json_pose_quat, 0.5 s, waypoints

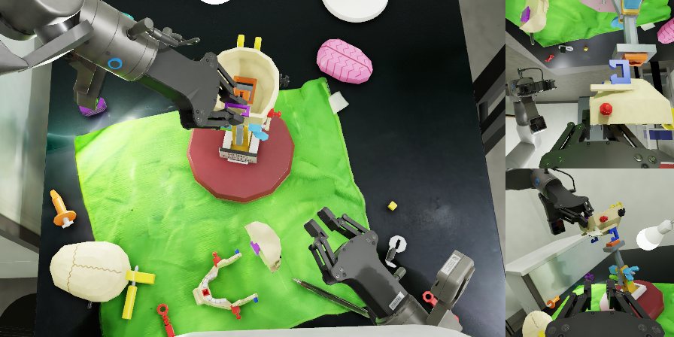R 262 -68 176, 75 64 17, 65 -68 -34, 19. L 382 32 249, -14 -69 -71, 98 -18 -2, 13. Camera 105 19 891, 30 -1 -95, -3 -100 0
{"right": {"position": [0.262, -0.068, 0.176], "rotation": [0.385, -0.636, -0.111, -0.660], "gripper": 0.019}, "left": {"position": [0.382, 0.032, 0.249], "rotation": [0.234, 0.708, 0.595, -0.299], "gripper": 0.013}}

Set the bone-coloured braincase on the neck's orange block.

{"right": {"rotation": [0.384, -0.634, -0.118, -0.661]}, "left": {"position": [0.385, 0.033, 0.240], "rotation": [0.236, 0.710, 0.593, -0.296], "gripper": 0.000}}
